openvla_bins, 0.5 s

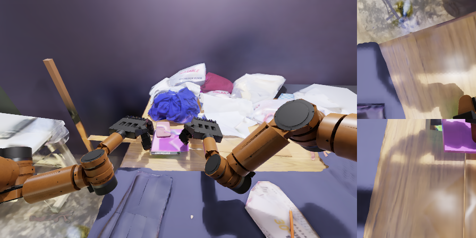R 55 111 801, -42 73 53, -59 23 -77, 61, tips -96 -72 150, -111 -134 153, -90 -154 147, -37 -90 43, -19 -109 35. L -166 123 798, 23 85 47, -37 -37 85, 101, tips -89 64 157, -139 167 149, -117 189 141, -37 90 43, -18 109 35. Base. Camera 601, 0 -80 -60

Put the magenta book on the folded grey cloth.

127 118 97 134 128 126 103 128 128 128 128 128 128 128 128 128 128 128 128 128 128 128 127 117 98 136 128 129 170 128 128 128 128 128 128 128 128 128 128 128 128 128 128 128 128 128 128
